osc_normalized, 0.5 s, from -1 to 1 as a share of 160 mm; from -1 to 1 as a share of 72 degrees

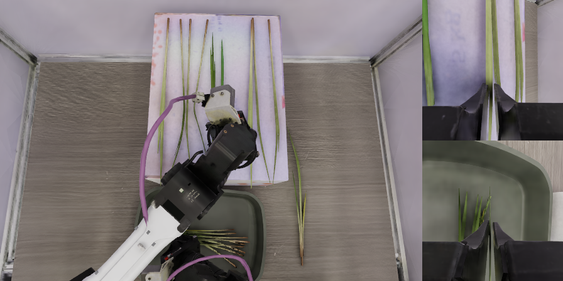R 196 82 80, 33 73 -60, 87 1 49, 4. L 445 -103 252, 70 -42 -58, -3 -83 56, 6. Camera 298 -5 851, 21 -2 -98, -1 -100 2

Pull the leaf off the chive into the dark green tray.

[0.000, 0.000, 0.000, 0.000, 0.000, 0.000, 0.96, -0.002, -0.002, 0.001, -0.001, 0.003, 0.000, 0.94]
